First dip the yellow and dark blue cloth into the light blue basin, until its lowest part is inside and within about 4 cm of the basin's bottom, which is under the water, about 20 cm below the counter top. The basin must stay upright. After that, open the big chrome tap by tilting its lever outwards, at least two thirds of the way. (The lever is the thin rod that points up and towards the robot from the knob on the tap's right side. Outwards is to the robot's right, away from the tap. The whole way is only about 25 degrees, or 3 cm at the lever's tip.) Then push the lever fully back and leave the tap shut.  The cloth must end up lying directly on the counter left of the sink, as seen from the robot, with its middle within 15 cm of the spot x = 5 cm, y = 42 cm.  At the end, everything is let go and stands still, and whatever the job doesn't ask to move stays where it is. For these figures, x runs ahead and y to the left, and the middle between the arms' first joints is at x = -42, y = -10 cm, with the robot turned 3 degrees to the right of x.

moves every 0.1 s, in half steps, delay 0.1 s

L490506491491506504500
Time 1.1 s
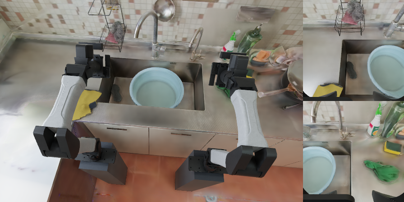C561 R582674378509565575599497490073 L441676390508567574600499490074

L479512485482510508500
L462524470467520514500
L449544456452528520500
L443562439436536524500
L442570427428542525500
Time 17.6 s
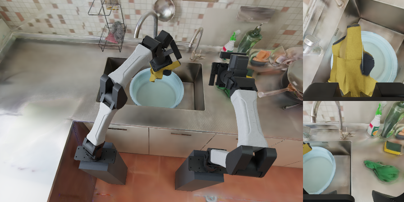C561 R582674378509565575599497490073 L504689405525590534536524410015

L335446430485472511490
L325458432485470511490
L326466435485470511490
L330472440487470510490
L334478443488470512490
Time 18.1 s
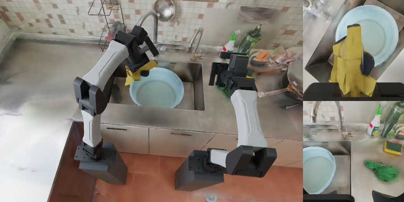C561 R582674378509565575599497490073 L475681396515594531551519416015

L332484450489470511490
L330488455489470511490
L329492463493468509490
L329494469494464507490
L333494474496460506490
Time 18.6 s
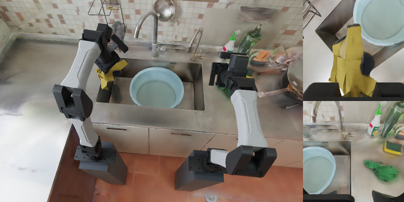C561 R582674378509565575599497490073 L440679392503596528570518431015

L338494480500458504490
L341494488503454501490
L344494495504450500490
L346502516506446500490
L352516529506444498490
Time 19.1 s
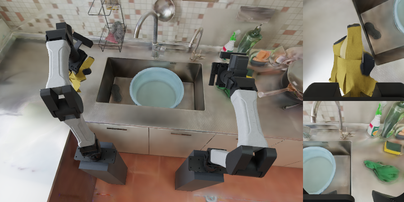C561 R582674378509565575599497490073 L404678390492595529589520460015

L385548545502452495490
L414568559501458493490
L454586573499470492490
L479592585501478491490
L493598587501484493490
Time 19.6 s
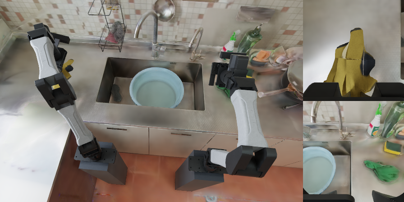C561 R582674378509565575599497490073 L382689400487596525598517486015

L499600587501486493490
L502598588500488494490
L503594592501488493490
R481506517504502500500 L504582578502488495490
R461514531510502498500 L507574558500490494490
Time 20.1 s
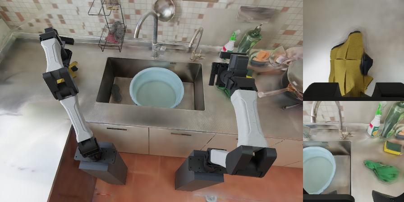C561 R581674378509565576599498490073 L379711420488596525599514493015

R429526558519504499491 L511560537500492494490
R412542575523510497491 L512548530501494497490
R402550592529516497489 L514528514499496498540
R401548606533520497500 L513516510501496497540
R401540612540524498487 L512494502502496499540
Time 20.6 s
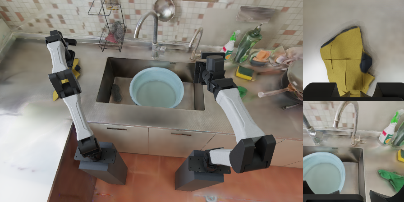C561 R560682391508556583600495493052 L379718426489596526599513495040

R403530616545524499500 L509472496503496501519
R402524614548524500488 L509442485505498502506
R401524612548524500500 L508410477508498503505
R402520614548524502489 L507384454509498505508
R399508622551522503500 L503370434509498505505
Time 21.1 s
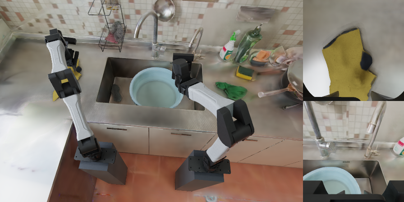C561 R537695410516538591599492486039 L379712425488595529599514496066

R409492624554522504492 L501380402502498504505
R419486624553522502500 L489396384497498503500
R440486616548522500500 L483422379493498503500
R454492608542520498500 L485440385490498502500
R473496587535518496500 L495458405489500500500
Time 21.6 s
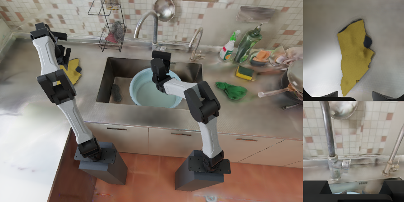C561 R519699434525512596597497475031 L377692407485594530599517498070

R483498570526514496500 L502466421488502498500
R494498539517510495500 L508480447490502498500
R501496519509508496500 L510488461493502499500
R505498507506506498500 L512494471493502499500
R504504505 L513494473493502499500
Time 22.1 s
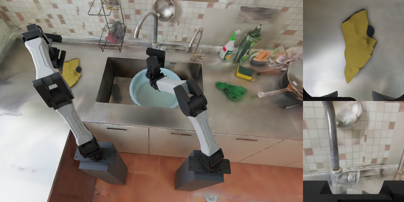C561 R516698442530500596595499470031 L376689400485595527599517497070

R503510503 L511490478
R503514503 L511490478
R501516502 L509490481
R501514502 L507492486
R500508500 L503496492
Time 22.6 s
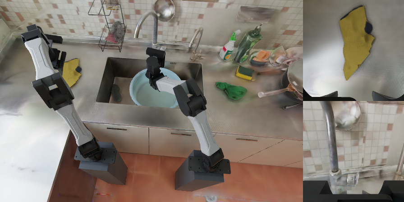C561 R517699443531500595595498469031 L377688397485595526599516496070

hold
L500506500
L499504503
L499504503
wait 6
R509500518509502501500
R519504535517502499500
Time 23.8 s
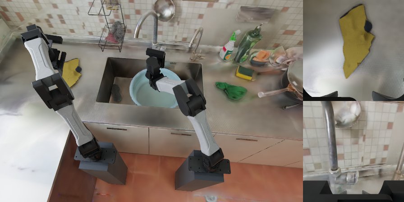C561 R517699443531499595595499469031 L377687397485596525599516496070

R528510551523504499500
R539522558524504496500
R538522551518504497500
R528510541514500497500
R514496533510498498493
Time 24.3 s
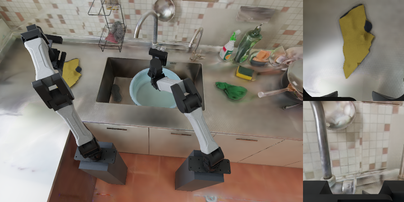C561 R523703453536488593593502464031 L377687397485596525599516496070

R506490530509496501493
R504496531506496500494
R506512530
R507524523496496495500
R510530513493496494500
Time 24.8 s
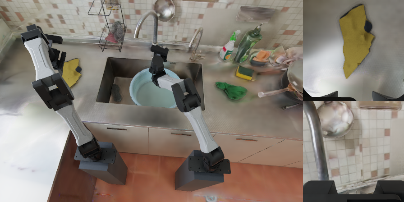C561 R524698458536482592593507465022 L377687397485596525599516496070

R505530507491496495493
R500528504491496495493
R497528503491496495489
R499528503491496495493
R499526503494498496495
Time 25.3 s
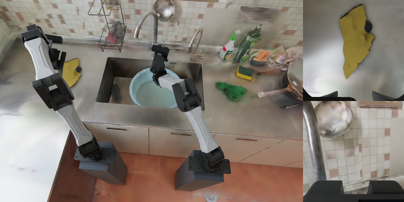C561 R524699458535482592594507466003 L377688397485596525599516496070

R501526502494498496496
R501526502494498496500
R501524502494498496500
R503526501496492502514
R504528500499488509496
R508528499502482514500
R510506498509482522494
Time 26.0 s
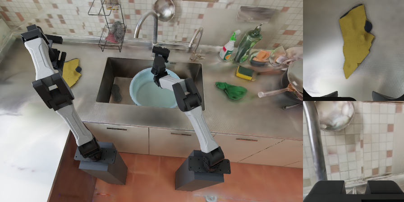C561 R524702459530482594595509471004 L377688397485596525599516496070

R516504498507482521500
R516504496505484522500
R514504497505484522500
R516504496505484522496
R516504498505484522514
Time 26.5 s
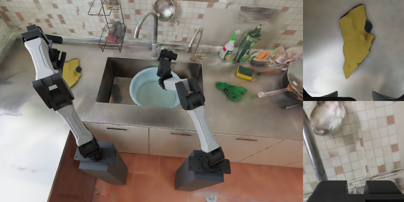C561 R526704459520479596596526486004 L377688397485596525599516496070

R516504498502484521496
R514504497501486519496
R512484497507488523494
R519486499504496516500
R518484497502500510500
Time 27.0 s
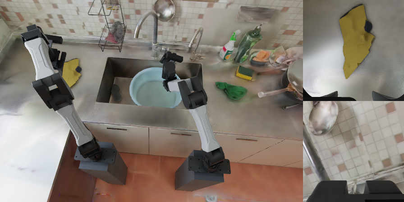C561 R526707459511479597593536498004 L377688397485596525599516496070

R516482498502504506500
R516482498502506504496
R516482498501508502514
R516482498501508502496
R516482498501508502495
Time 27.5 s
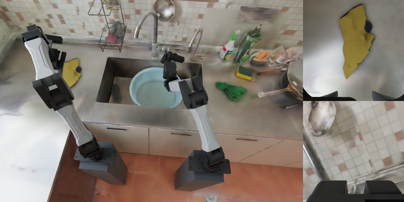C561 R527708459509479597592539500006 L377688397485596525599516496070

R513474499503506501494
R517476499503508501500
R517478499503508501500
R517478499503508501500
R517480499505508502496
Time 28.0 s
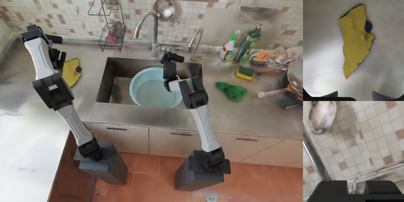C561 R526708459508480598592538500004 L377688397485596525599516496070

R517480499505508502514
R517480499505508502496
R517480499505508502500
R510476502507504501494
R517480504505506502500
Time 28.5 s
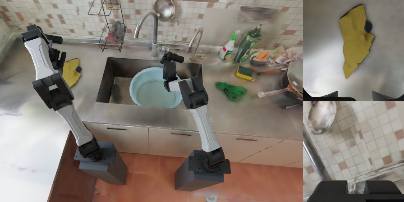C561 R526708459509481598592538499003 L377688397485596525599516496070

R517482504505506502500
R512480504502512495500
R510478502500516489497
R507476501497522482496
R505474502495526478514
R504474500492528475496
R503472501492528475500
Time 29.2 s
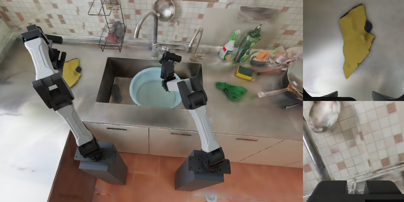C561 R527707458517482597595529488009 L377688397485596525599516496070

R487474501492522475494
R497482503489526474500
R495482504491524473500
R496482506492524475500
R494482507495524476496
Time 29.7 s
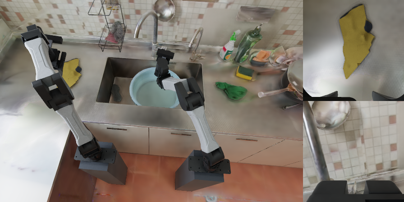C561 R524704457526486596596513476004 L377688397485596525599516496070

R494482507496524476514
R494482507497522477496
R492482508500518478495
R481504506498506484494
R487510505497504488495
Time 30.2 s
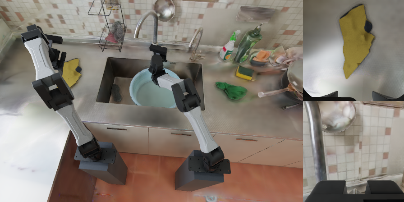C561 R524700458539485591592499461006 L377688397485596525599516496070

R487510505499498492495
R487510505500498494495
R487510505500498494530
R487510505500498494530
R485510506501496497525
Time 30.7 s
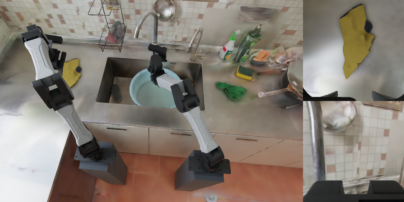C561 R525699458542485590590496457021 L377688397485596525599516496070

R471520508502488499500
R460530503497484499500
R462530503497484499500
R466516501498486501500
R474504500501490502500
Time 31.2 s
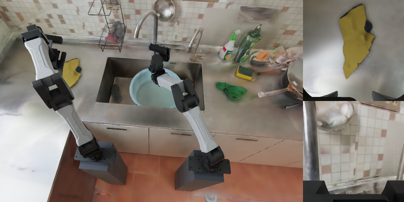C561 R526701459542484589590495457036 L377688397485596525599516496070

R485504500501494502500
R492502486
R493502473
R490498459
R483468453503502503500
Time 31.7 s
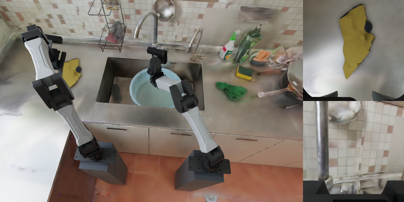C561 R522707457537486592592492461036 L377688397485596525599516496070

R482434447508502510509
R486406445510502513509
R489392437508500520524
R489396431504498524517
R490412435499496524521
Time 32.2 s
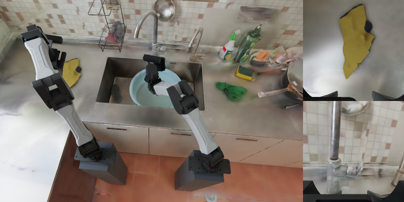C561 R516708444532493595594490467065 L377688397485596525599516496070

R492432443495496519509
R499454466497500514507
R508472482497504508500
R512478493498506505500
R515476494499506503500
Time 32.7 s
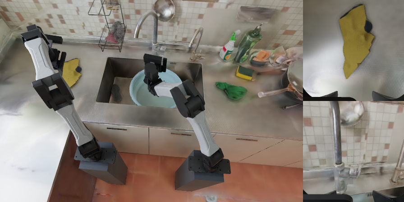C561 R513702438529498596596497471075 L377688397485596525599516496070

R515472494
R515468494503506501500
R513466495503506501500
R510466498505504502500
R506474500
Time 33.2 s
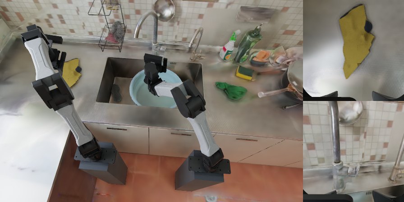C561 R514700437530499595595497470075 L377688397485596525599516496070

R504490500
hold
R500508500
R500506500
R500504500
R498504501
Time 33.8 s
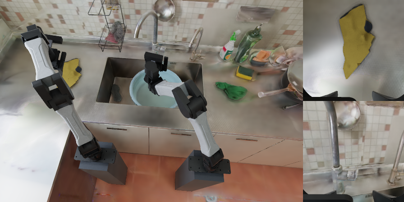C561 R515699437531498595595498469075 L377688397485596525599516496070

hold
hold
R501504502
R501506502
R498506501
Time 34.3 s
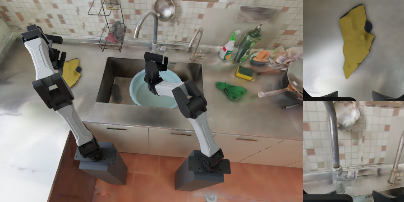C561 R515698437531497595595498469075 L377688397485596525599516496070

R498506501
R498506501
R500506500
R498506501
R498506501
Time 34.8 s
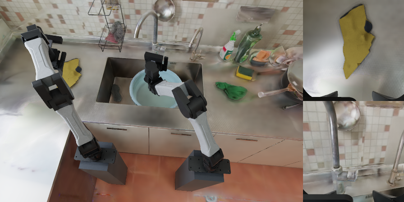C561 R515698437531497595595498469075 L377688397485596525599516496070

R500506500
R500506500
R500506500
R500506500
R500506500
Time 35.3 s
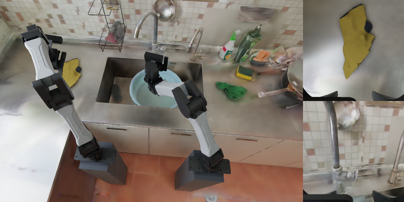C561 R515698437531497595595498469075 L377688397485596525599516496070

R500506500
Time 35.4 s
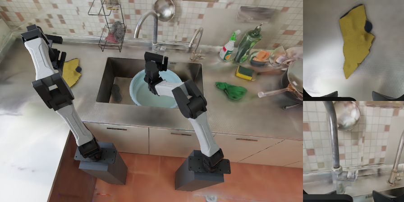C561 R515698437531497595595498469075 L377688397485596525599516496070

done
